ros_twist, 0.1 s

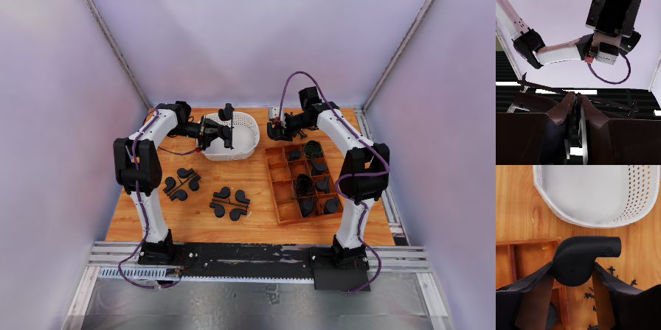R 447 -88 163, 14 79 -60, 95 7 32, 40. L 378 102 261, -8 -98 -18, 99 -10 10, 4. Camera -110 -2 853, 51 3 -86, 2 -100 -2

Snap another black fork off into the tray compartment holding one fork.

right_twist: {linear: {x: -0.002, y: -0.098, z: -0.034}, angular: {x: -0.57, y: 0.15, z: 0.36}}
right_gripper: {position: 0.000}
left_twist: {linear: {x: 0.000, y: 0.000, z: 0.000}, angular: {x: 0.00, y: 0.00, z: 0.00}}
left_gripper: {position: 0.000}
